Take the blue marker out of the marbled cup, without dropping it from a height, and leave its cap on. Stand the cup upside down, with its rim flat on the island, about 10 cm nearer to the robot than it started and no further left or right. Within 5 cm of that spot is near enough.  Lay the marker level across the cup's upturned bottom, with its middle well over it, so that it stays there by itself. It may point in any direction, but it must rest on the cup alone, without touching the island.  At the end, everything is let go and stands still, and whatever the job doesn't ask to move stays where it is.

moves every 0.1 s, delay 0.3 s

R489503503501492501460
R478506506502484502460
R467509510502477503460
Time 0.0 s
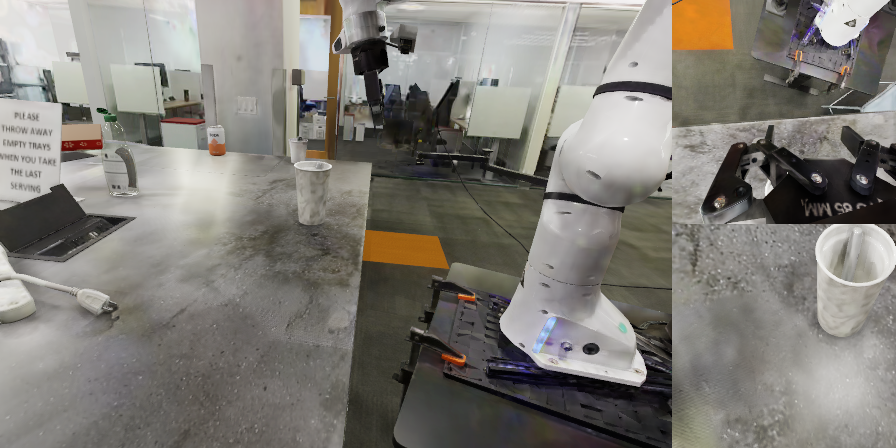C524 R527531449524596483481488403088e601444384

R462510513503474503460
R460510516504472503460
R460509517504471503469
R460508517504471503478
R460507517504471503487
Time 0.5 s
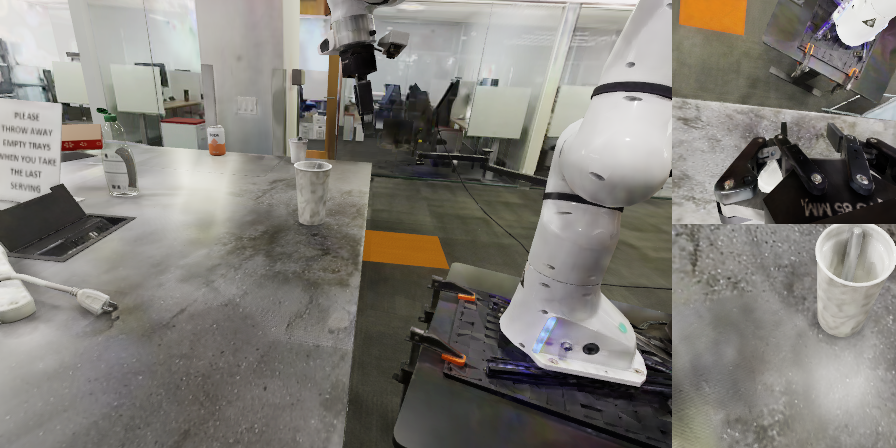C524 R519534450523597489501488401053e597444386

R459507518504471503500
R459507518504471503500
R461507517504473503500
R465506515504476502500
R470505513504480502500
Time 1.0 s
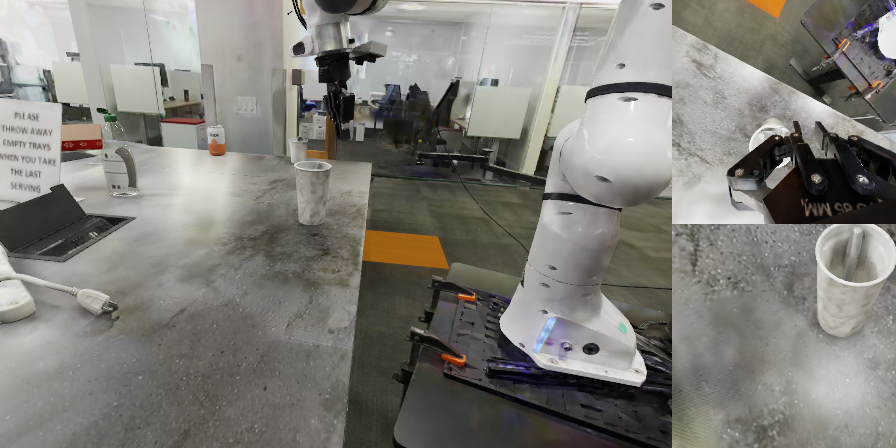C524 R506538454520598500536492407026e589445388

R479502511503486501500
R483501510503488501500
R485500510503489501500
R485500509503489502500
R485500508502490501500
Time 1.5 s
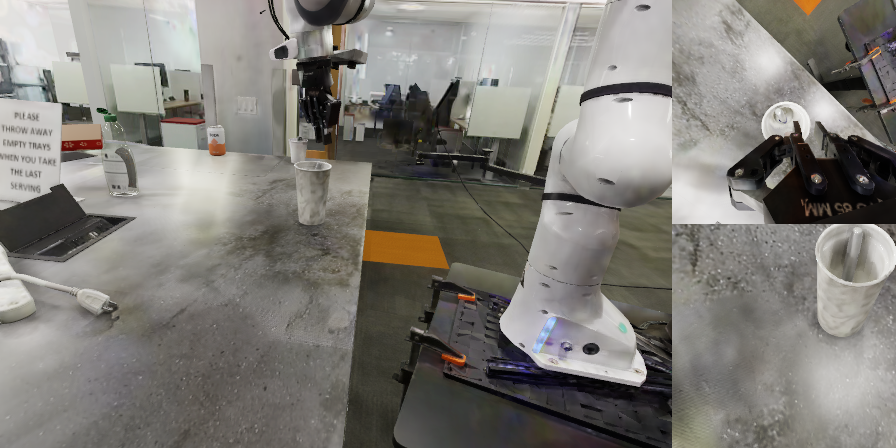C524 R496540457517598507557496418026e584447390

R485500507502491501500
R485500507502491501500
R485501507502491501500
R488500507502493501500
R491500506502495501500
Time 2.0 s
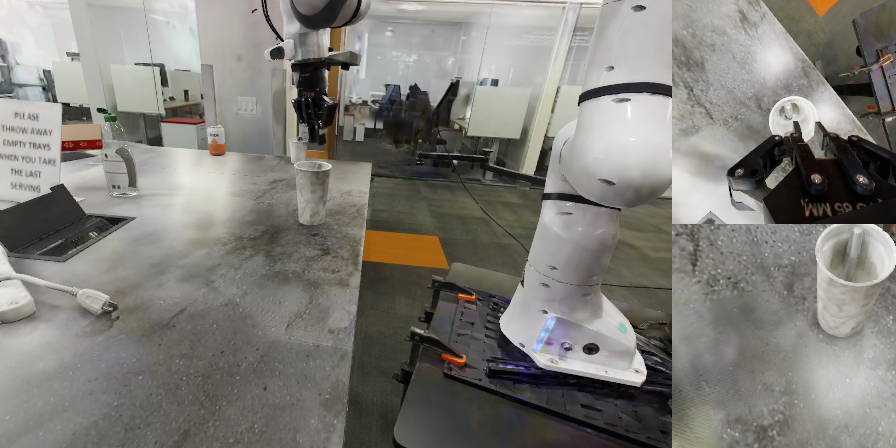C524 R492541459514599509566498425026e582447390

R493499505502497501500
R495498504502497500500
R495498504502498500500
R496498504
R496498504
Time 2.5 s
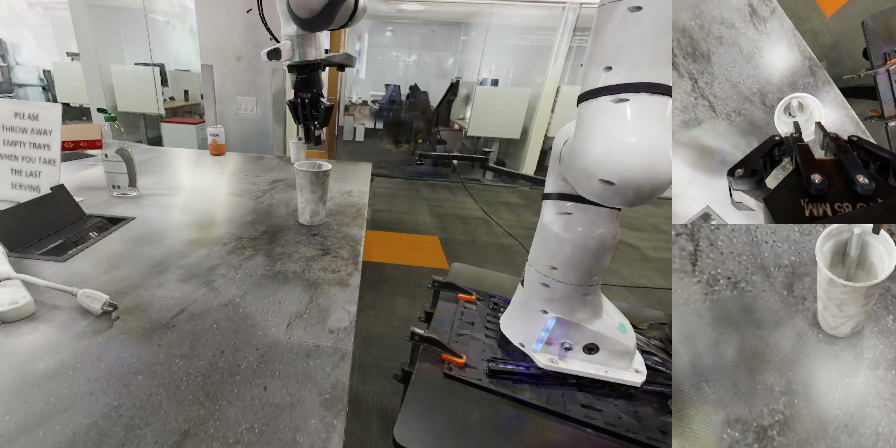C524 R490542459513599510570499428026e581447391

R497499503
R498500502
hold
hold
hold
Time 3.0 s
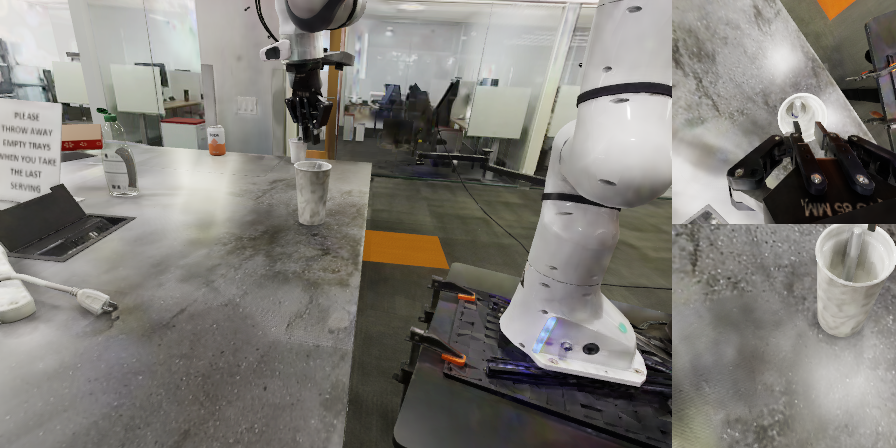C524 R489541460512598512571500429026e580448391

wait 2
R503513501500492500500
R505527502500485500500
R508538502500482500500
R511542502499483500500
R511531501499488500500
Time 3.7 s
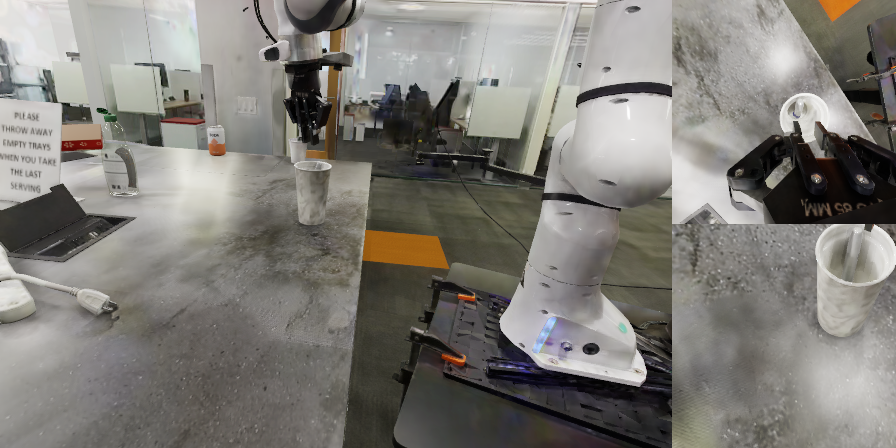C524 R488542461512598513574500432026e579448391

R511524502499494500500
R509519503
R508513502
R508514503
R508515503
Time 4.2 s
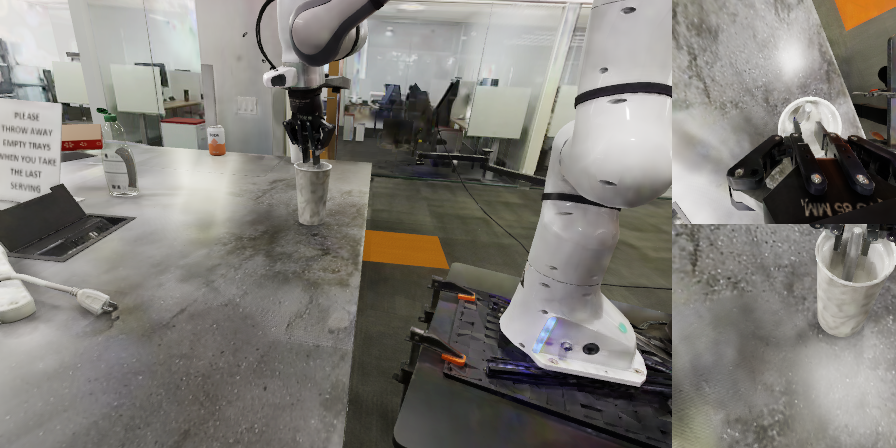C524 R489554462510598515584499446026e578448392

R508515503
R507512502
R507511502
R507510502
R507511502
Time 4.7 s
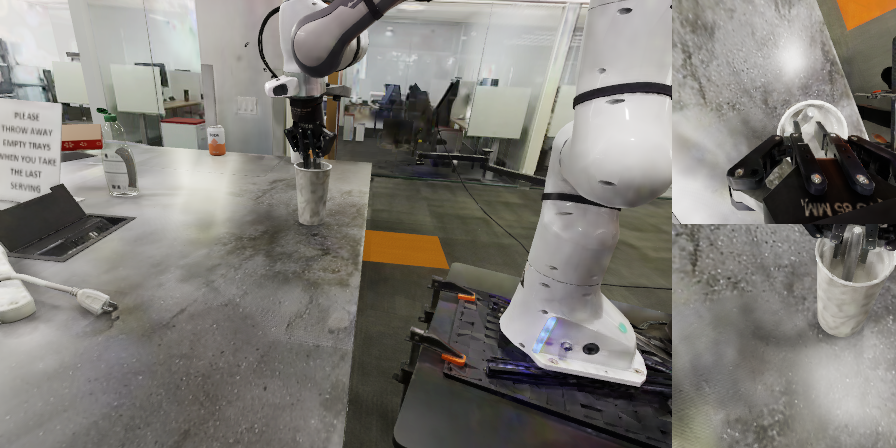C524 R490559462510598515584499446026e577449393

R507512502
R507511502
R507508502
R507505502
R507503502
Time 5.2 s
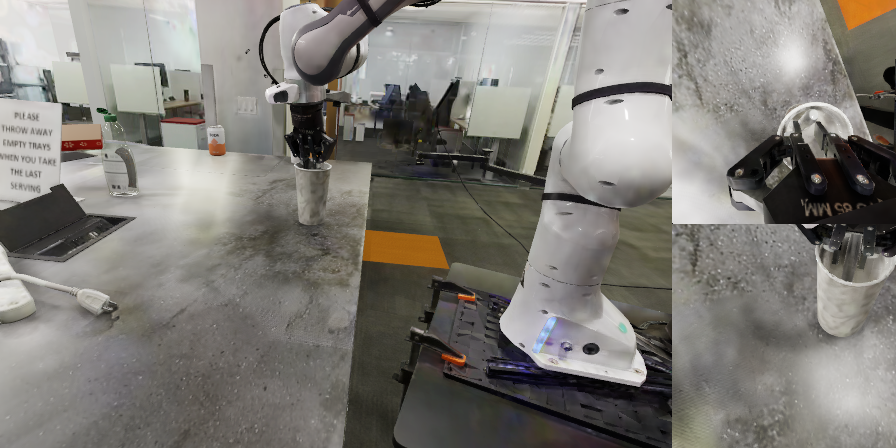C524 R490562462510598515584499446026e576449393

R507502502
R506502501
R505501500
R503499499
R501498498
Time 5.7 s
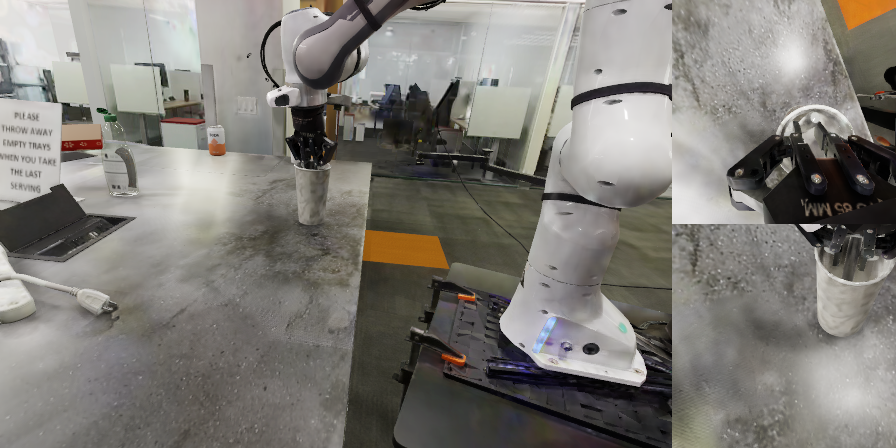C524 R491564463510598515584499446026e575449393

R500497498
R500497498
R500498498
R500499498
hold
